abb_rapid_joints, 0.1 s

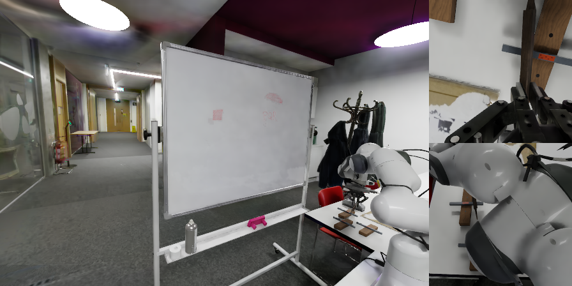R joints -46 56 -19 -70 18 123 11, 646 393 84, 1 -1 -100, -21 98 -1, 11. Camera -859 -121 665, 49 86 -13, 87 -49 4
MoveAbsJ [-46.2,56.3,-18.5,-69.7,17.6,123.3,11.1], vmax, fine, tool0;
g_MoveTo 11.4;

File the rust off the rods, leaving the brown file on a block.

MoveAbsJ [-44.2,59.5,-19.3,-67.7,20.3,123.5,23.7], vmax, fine, tool0;
g_MoveTo 0.0;
